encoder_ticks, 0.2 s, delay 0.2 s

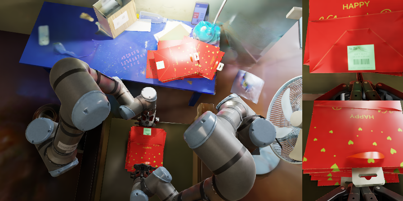R joints 40 -131 -110 -44 74 136, -162 42 31, 37 -2 -93, -8 -100 -1, 0. L joints -144 -126 -124 -32 77 132, 94 18 26, -31 2 -95, 8 100 0, 0. Camera -155 -7 1258, 31 1 -95, 1 -100 0
2499,561,799,1545,2895,3596,0,414,617,632,1688,2921,3551,0

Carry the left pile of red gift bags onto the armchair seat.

2499,588,803,1539,2927,3592,40,410,654,627,1684,2951,3549,40
